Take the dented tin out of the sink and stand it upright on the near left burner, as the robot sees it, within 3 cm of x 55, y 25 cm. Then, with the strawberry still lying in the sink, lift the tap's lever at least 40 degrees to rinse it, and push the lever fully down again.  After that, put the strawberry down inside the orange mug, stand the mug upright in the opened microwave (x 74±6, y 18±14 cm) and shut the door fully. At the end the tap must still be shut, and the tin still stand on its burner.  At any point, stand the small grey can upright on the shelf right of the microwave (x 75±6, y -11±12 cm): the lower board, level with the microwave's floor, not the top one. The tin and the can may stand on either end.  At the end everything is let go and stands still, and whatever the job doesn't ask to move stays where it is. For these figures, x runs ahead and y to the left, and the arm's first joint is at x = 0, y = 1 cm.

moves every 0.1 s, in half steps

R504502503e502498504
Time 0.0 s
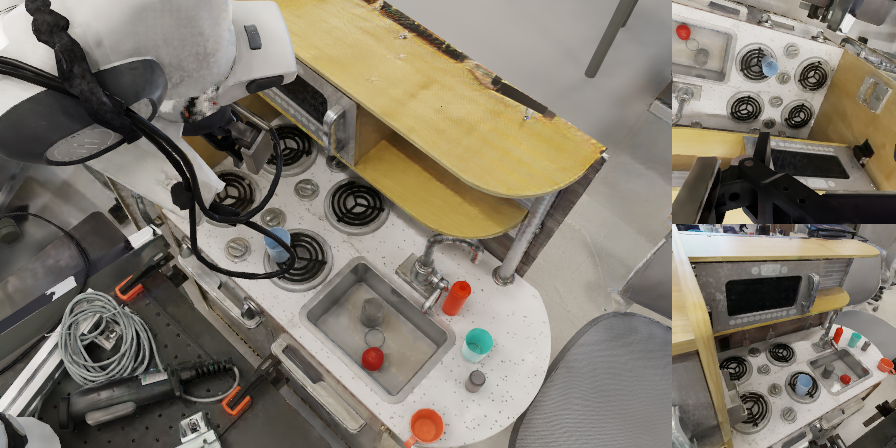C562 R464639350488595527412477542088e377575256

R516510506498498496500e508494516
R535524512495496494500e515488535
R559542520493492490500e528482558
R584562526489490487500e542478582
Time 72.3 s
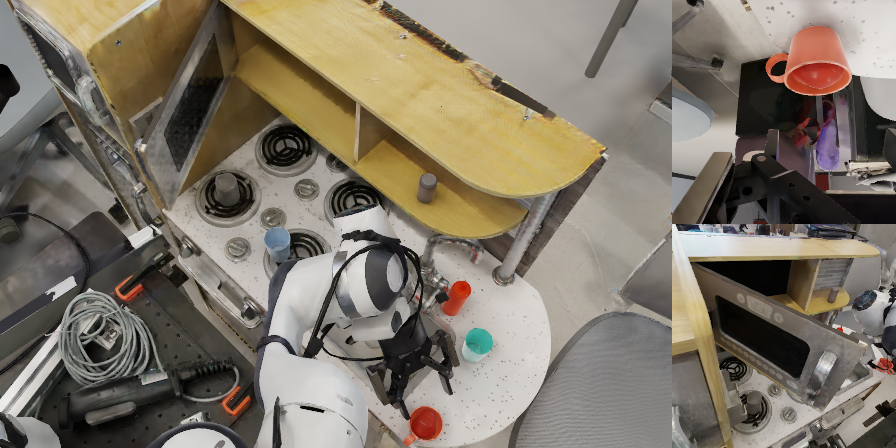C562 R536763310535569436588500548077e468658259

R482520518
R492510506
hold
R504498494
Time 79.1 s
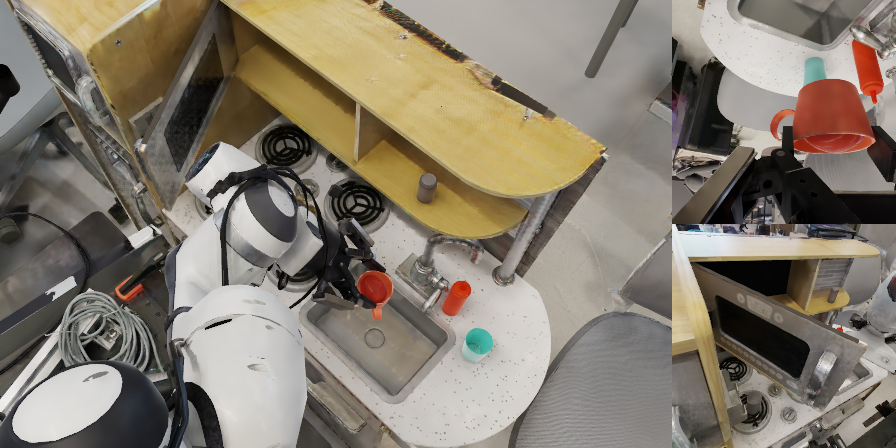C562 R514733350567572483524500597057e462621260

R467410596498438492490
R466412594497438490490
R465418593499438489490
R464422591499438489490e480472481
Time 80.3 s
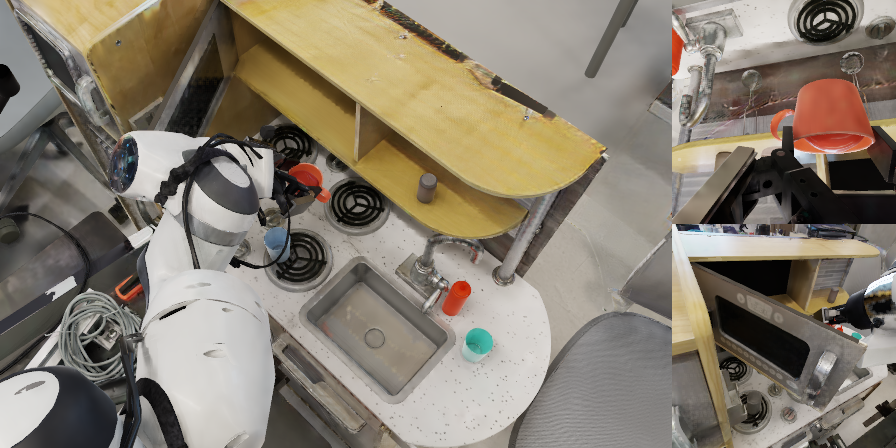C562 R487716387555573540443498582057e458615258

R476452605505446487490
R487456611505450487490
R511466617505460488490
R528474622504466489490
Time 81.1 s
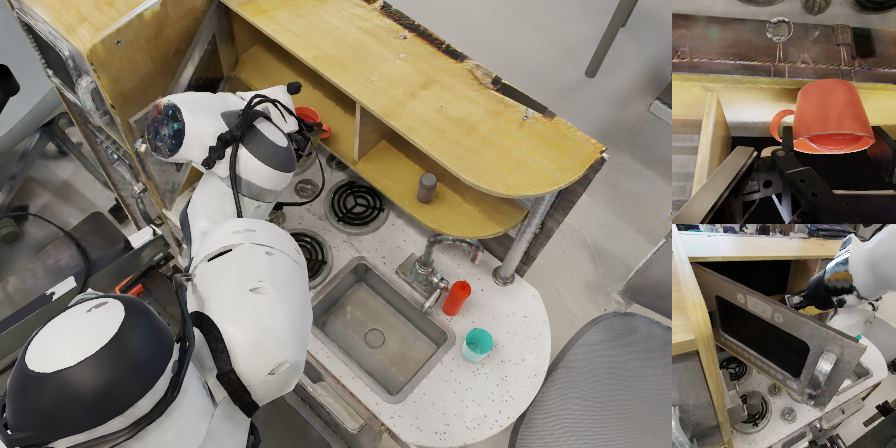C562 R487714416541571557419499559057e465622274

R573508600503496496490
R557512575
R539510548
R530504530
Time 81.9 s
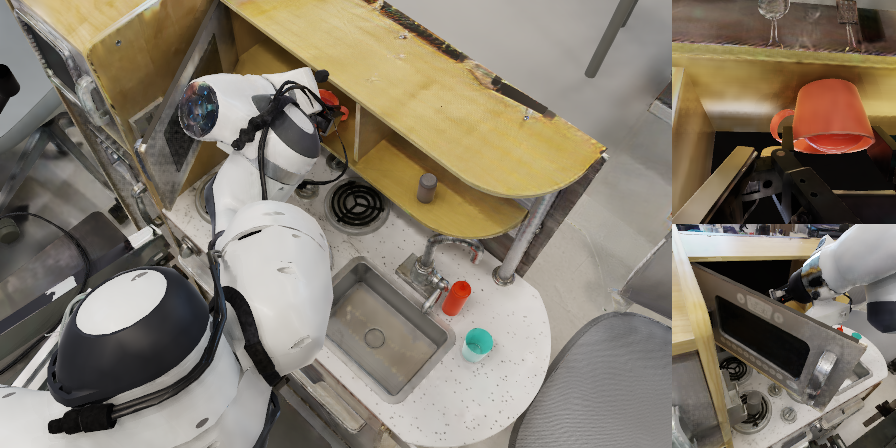C562 R493717426540571558419499558057e467630282

R518496514
R511496513
R504496509
R500496504
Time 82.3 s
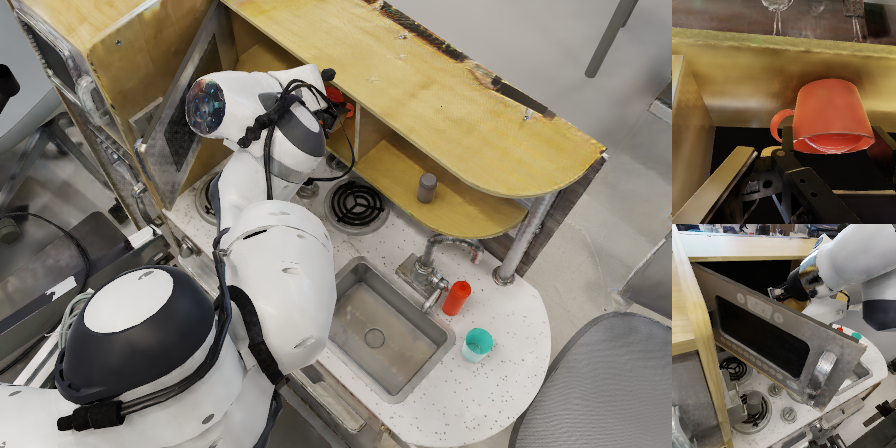C562 R495717427541570558418500557057e468631283

hold
R501496497
R501496497
R501498497
R500498496
R500498496
R500498496
R500498496
R500498496
R500498496502500499519
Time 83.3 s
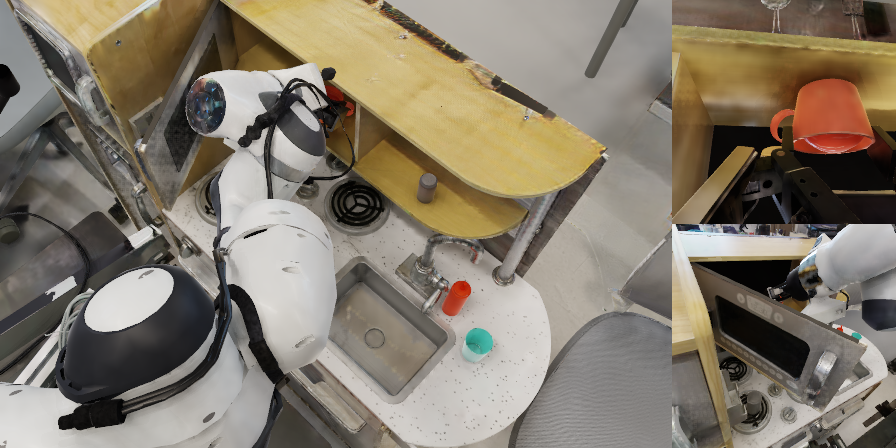C562 R495717428541570559418500557057e468631283

R500498496502500499519
R500498496500500500519
R499498498499500498513
hold
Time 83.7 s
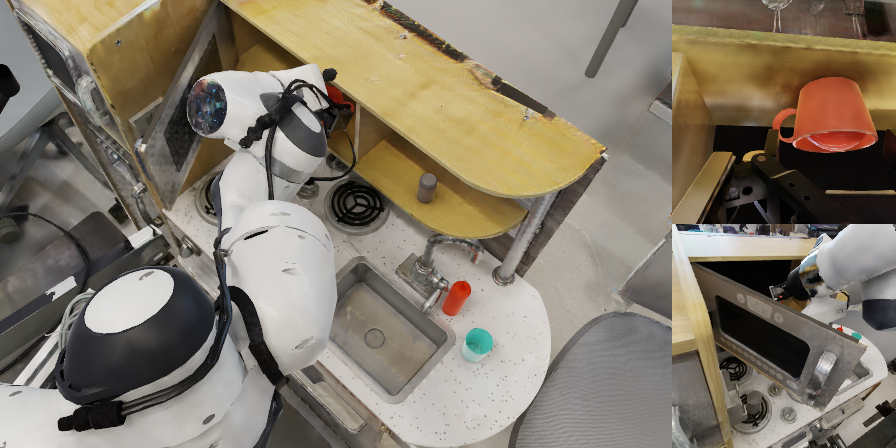C562 R495716428541570559418499557077e468631283

hold
hold
hold
hold
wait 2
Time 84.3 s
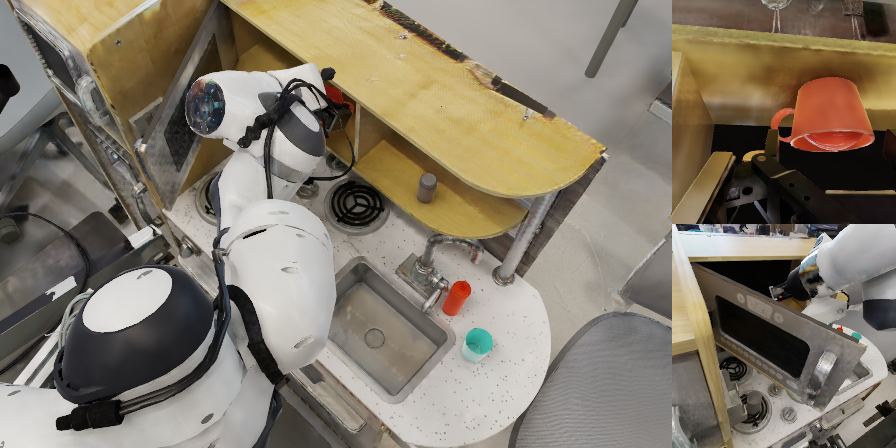C562 R495716427541570559418500557077e468631283

hold
R496496491
R489490481
R473474458
R459458435
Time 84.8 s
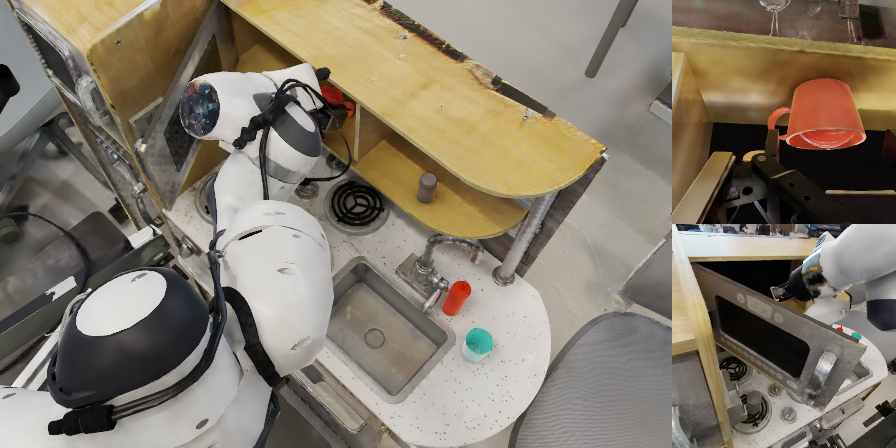C562 R492715425540570559417500556077e467629281

R454450420
R453448412
R461458425500506500500
R472468442500508500500
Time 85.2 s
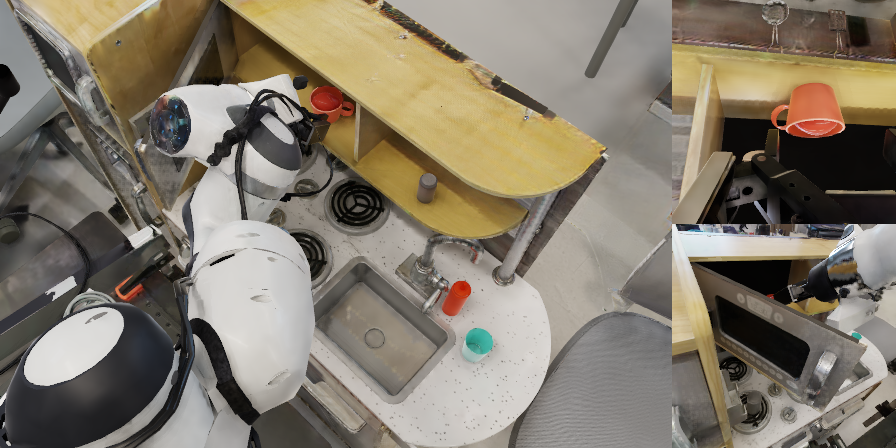C562 R486709416539570560416500555077e464622272

R486478467500508500500
R496484487502506499500
R502484499502506499500
R506484504503506501500
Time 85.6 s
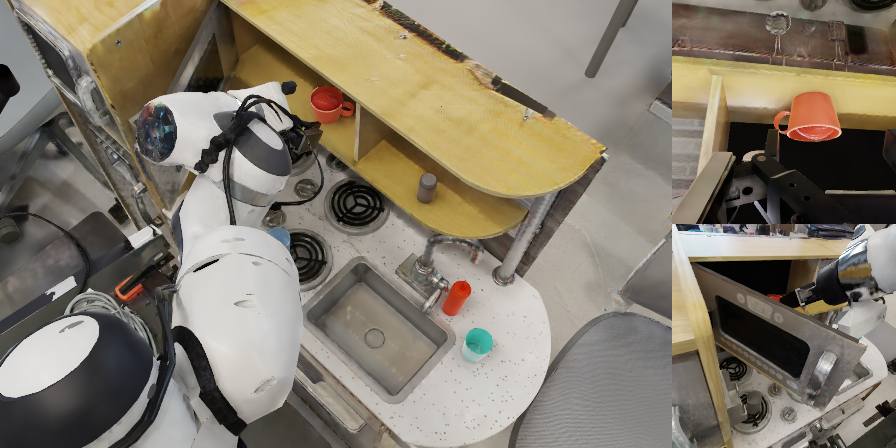C562 R483708411540570559417501555077e462618269

R509484505504506500500
R509484505504506500500
R509486505503506501500
R506488504
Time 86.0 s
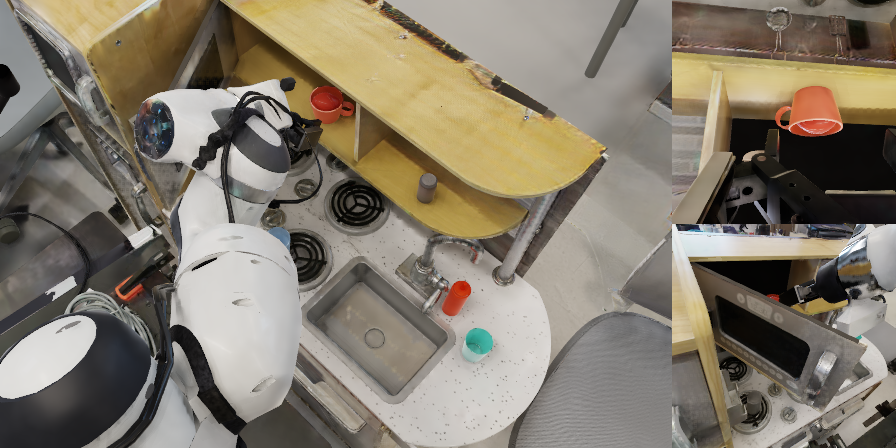C562 R484707412541570559418500557077e462618269

R504494500
hold
hold
hold
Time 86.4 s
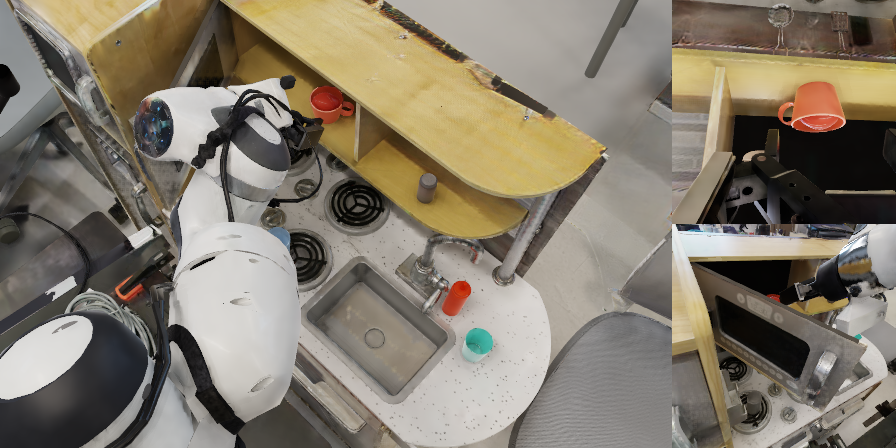C562 R484706412541570559418500558077e462618268

hold
hold
hold
R488488495498494501460
R478476486495490503460
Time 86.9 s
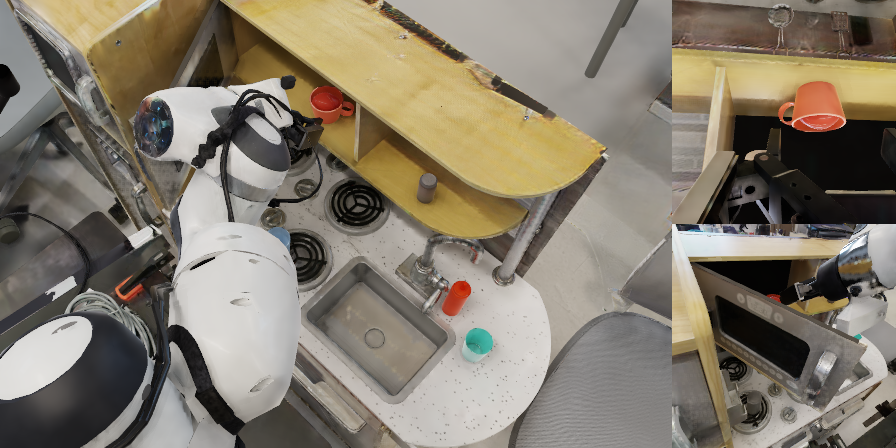C562 R484706412541570559418500558070e461617268

R453444467489478505460
R433418448486466507460
R421400434483460506460
R418394422481458503460
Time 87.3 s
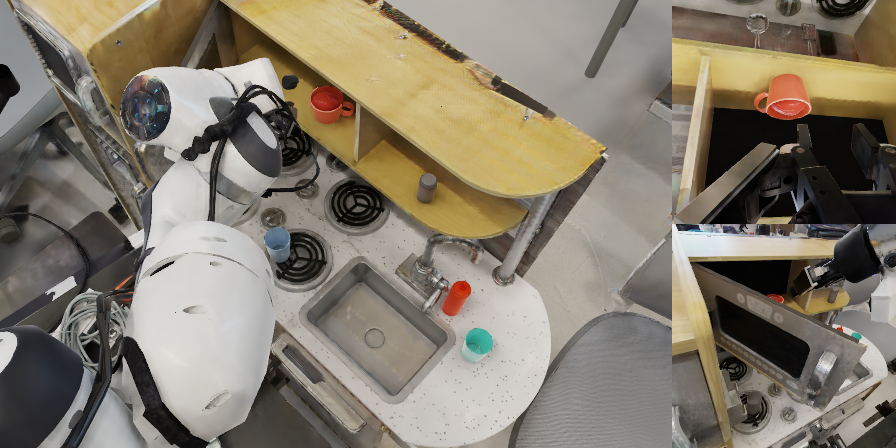C562 R475694407528575560411496546032e455608262

R409402431478456500464
R400410442478454500474
R400428469481456498483
R405440488486460498492
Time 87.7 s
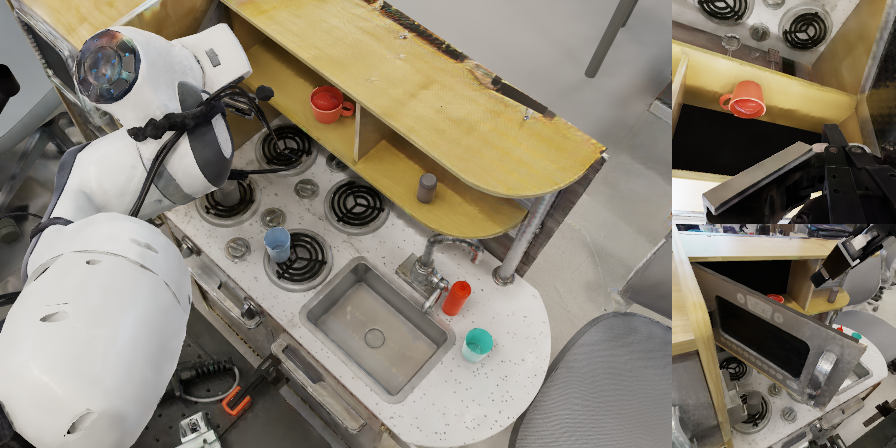C562 R461683400516582555405498531000e444597255

R414446502488462499500
R418450515493468499500
R420450523497470499500
R425452528501474502500e530528501
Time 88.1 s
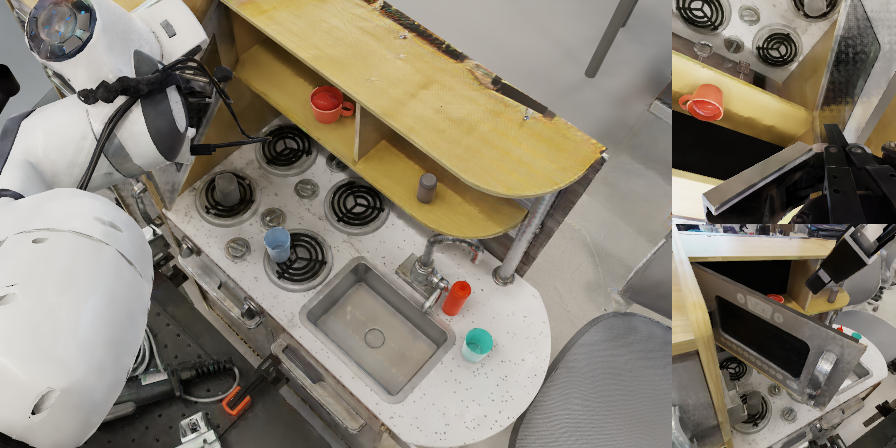C562 R445679399509587548401501516000e442595255

R423460533504480503500
R421464539505486502500
R432468538508490503500
R431476540508494503500e515504531
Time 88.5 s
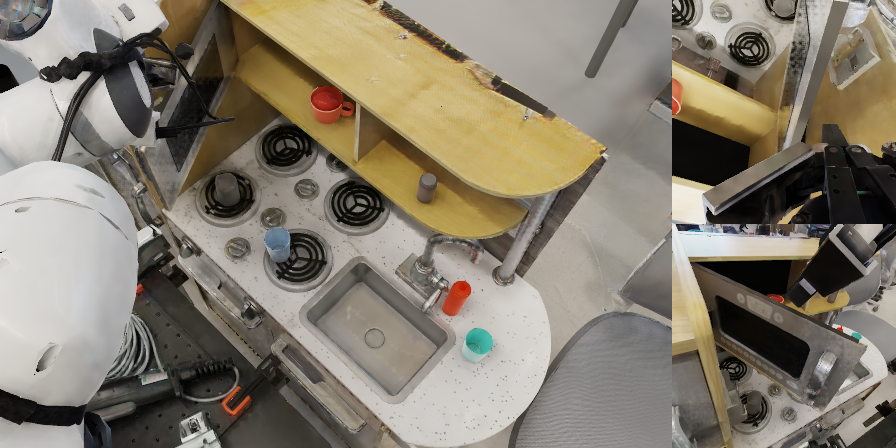C562 R432678403505588547400500510000e444595259

R432484542507496501500e509496540
R456482537508498498500
R478504533507498496500
R498524528510500497500
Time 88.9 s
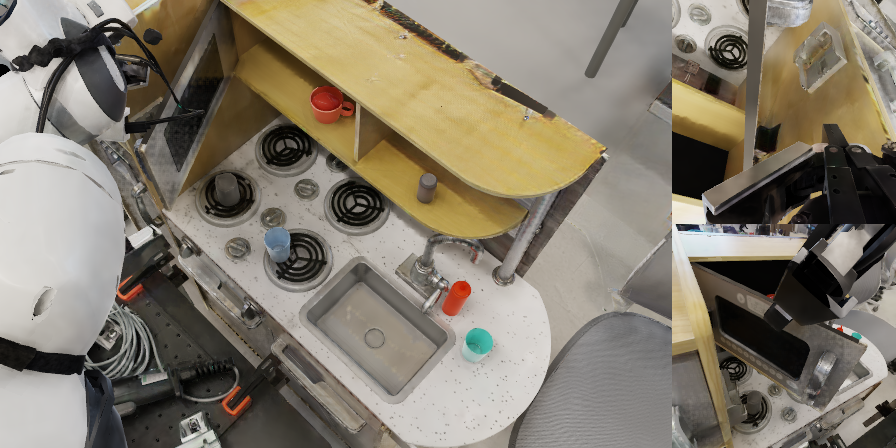C562 R423680405504589546400500509000e444594264

R508544525510498497500
R507554528513496500500
R505532529513496500500e515508531
R503506530512496501500e513508518
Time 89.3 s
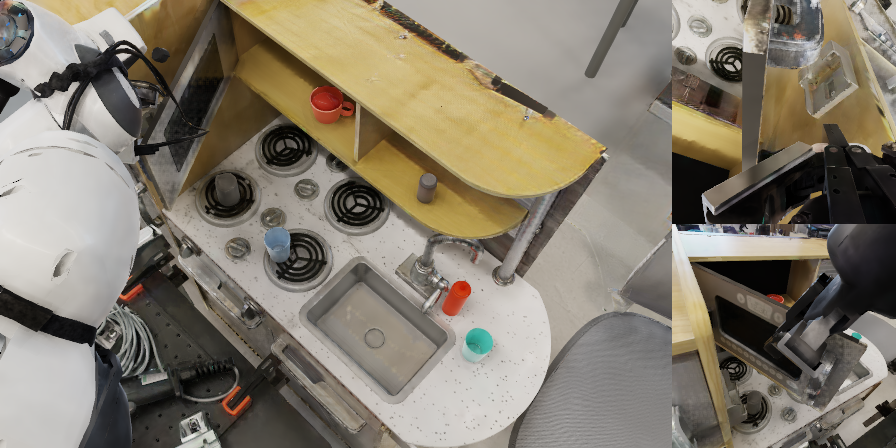C562 R423692404505589545401501511000e444593269

R528482517515502499500
R556472506518506500500
R583470497521510498500
R598472490522512500500
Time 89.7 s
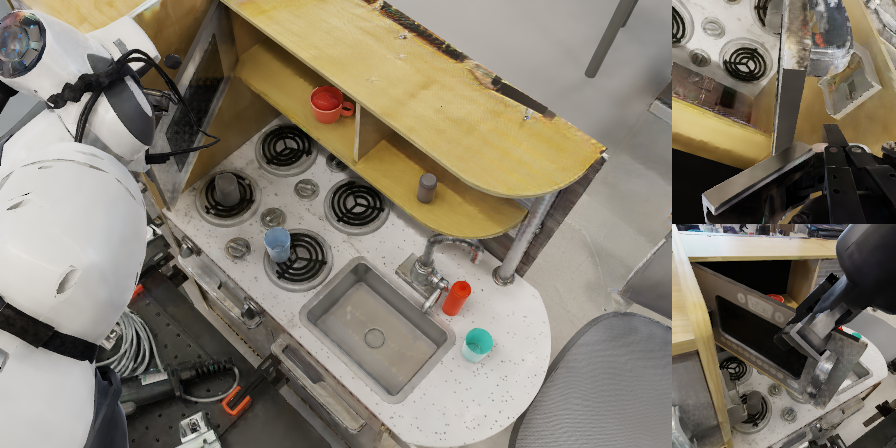C562 R431692402509588547401502516000e444593267

R590474492521512501500e509524445
R588476497520512499500e514526451
R587474504520512499500
R581472512521510501500
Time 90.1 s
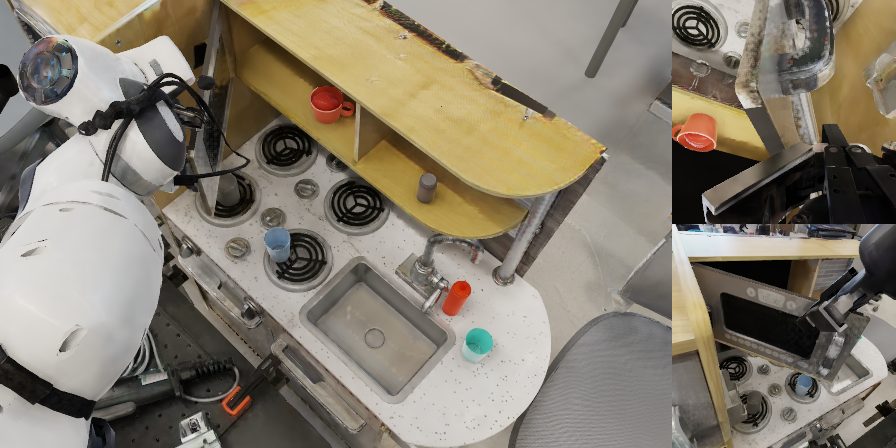C562 R444693398515586548403503525000e443594261

R590468521522510500500
R597468526522510500500
R593468530521510498500
R596470538521510498500
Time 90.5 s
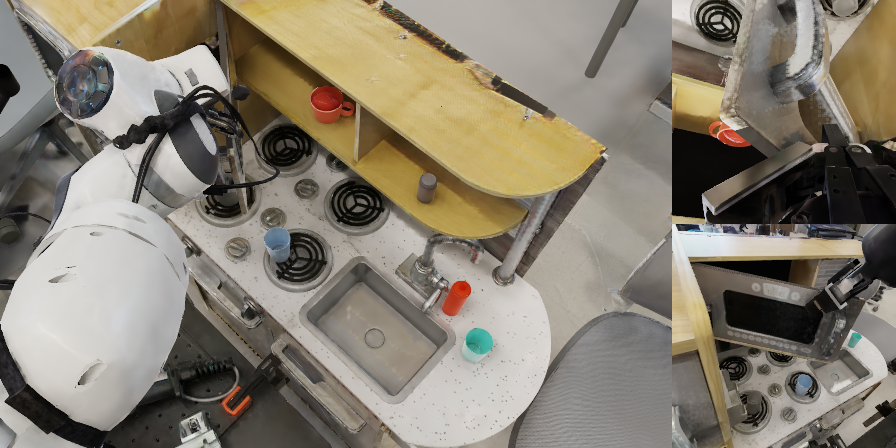C562 R455693398519584550405502532000e444596259

R597470544521512497500
R589472550521510497500
R589472559521510497500e545546516
R588474566521510497500e549550523
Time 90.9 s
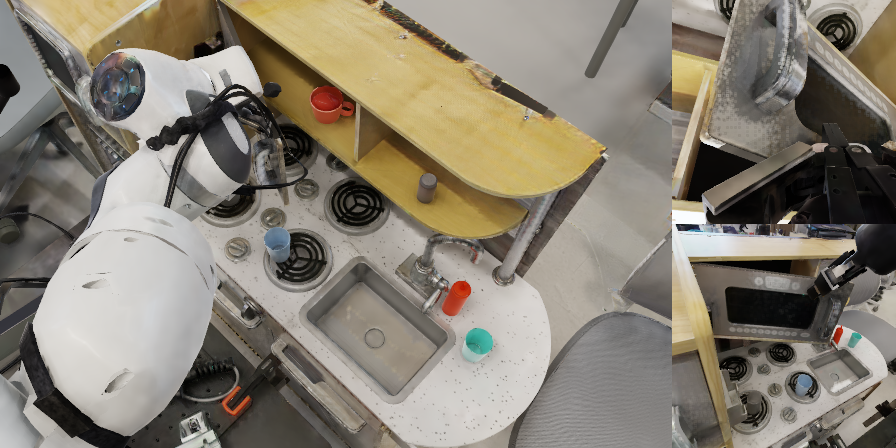C562 R469691401525581553408502540000e447598261

R585478565519510497500
R578482564517510498500
R567486559514508497500
R558488554513506498500
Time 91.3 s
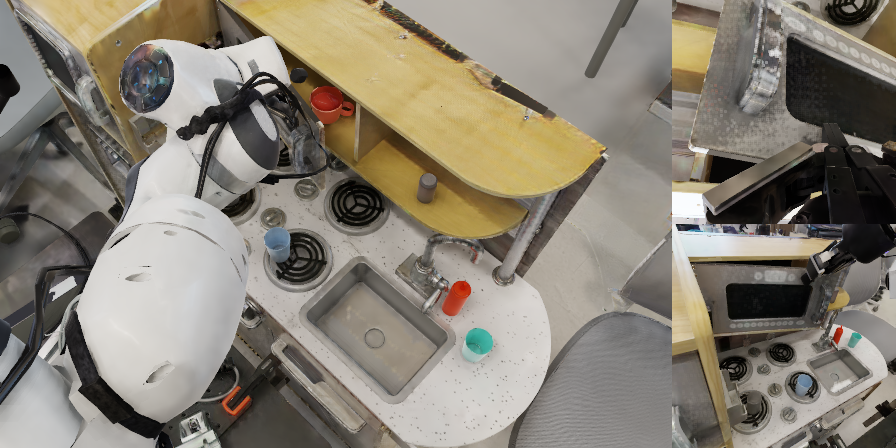C562 R479690407529578555411501546000e451601265

R548492548510506497500
R541494542510504497500
R535496536508504498500
R532496533508502498500
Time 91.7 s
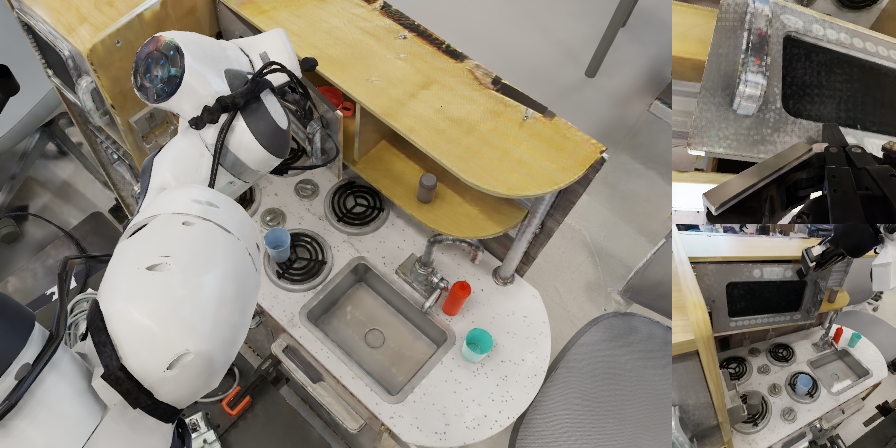C562 R482689410532577556412501548000e453603267

R531498532508502498500
R527498527508502498500
R525500528506502499500
R525500528506502499500
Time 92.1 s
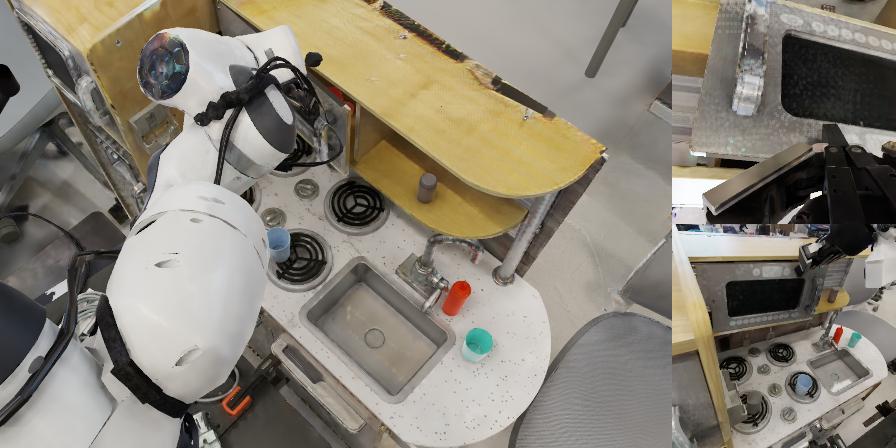C562 R485689412533576556413501550000e454604268

R524502526
R520502523
R516502519
R515502517
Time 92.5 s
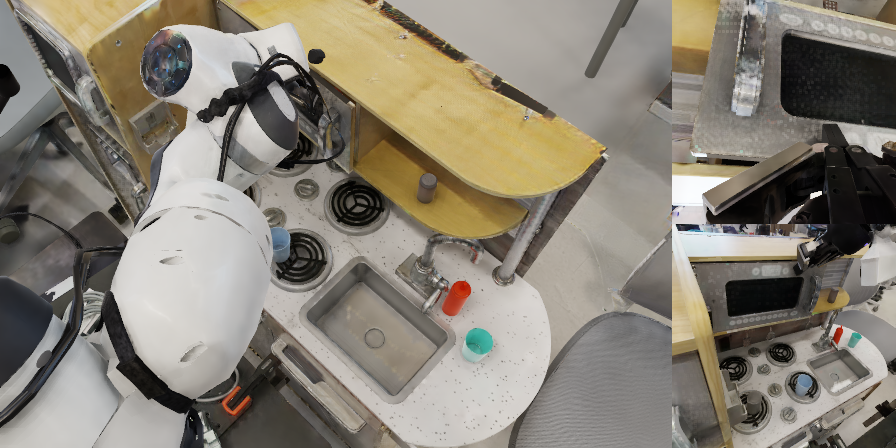C562 R486689413534576556414501551000e455605269

R514502515
R511504514
R508504512
R504502507
